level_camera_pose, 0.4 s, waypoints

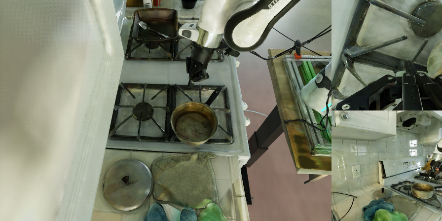R 89 616 503, -20 95 -23, 37 -14 -92, 0. Camera 715, 0 85 53, 100 1 0
R522654376480595477537486408000

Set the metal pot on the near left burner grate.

R524651372481596480525485404036
